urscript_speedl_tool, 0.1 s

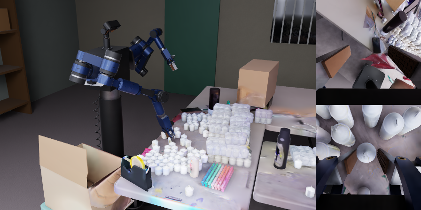R 80 815 1630, 32 93 19, 49 0 -87, 42. L 137 549 2318, 52 83 -19, 16 -31 -94, 75. Camera 847, 0 34 94, 100 0 0

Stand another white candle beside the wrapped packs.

speedl(in_tool([0.012, 0.005, -0.001, -0.01, 0.01, 0.02]), a=5) # right
rq_move(169) # right
speedl(in_tool([0.000, 0.000, 0.000, 0.00, 0.00, 0.00]), a=5) # left
rq_move(1) # left
